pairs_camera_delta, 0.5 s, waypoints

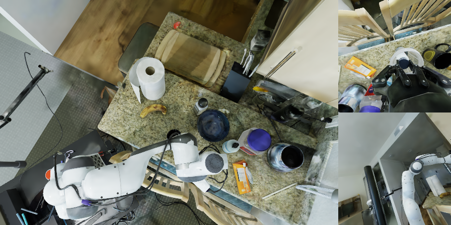R 157 249 1106, -1 22 98, -74 -66 14, 38. Camera 1274, 1 -22 -98

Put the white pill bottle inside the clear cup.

position x=-7 y=+1 z=+3 rotation rx=-0.1 ry=+0.1 rz=-0.5 grip=-38
